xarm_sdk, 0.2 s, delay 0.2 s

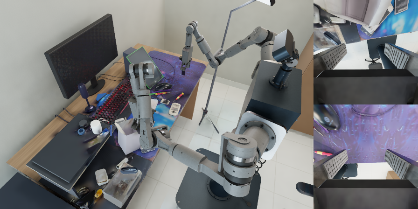R 453 -426 102, -1 -4 -100, -1 -100 4, 81. L 420 224 205, -18 6 -98, -17 -98 -2, 81. Camera 99 753 1010, 31 -62 -72, -89 -45 0
right.set_servo_cartesian([453.2, -425.8, 102.1, 177.9, 0.6, -0.7])
right.set_gripper_position(850)
left.set_servo_cartesian([420.2, 224.1, 204.5, -178.6, 10.8, -9.6])
left.set_gripper_position(850)

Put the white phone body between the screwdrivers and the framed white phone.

right.set_servo_cartesian([453.1, -425.9, 102.0, 177.8, 0.6, -0.7])
left.set_servo_cartesian([410.1, 161.1, 200.2, -176.7, 9.4, -6.2])
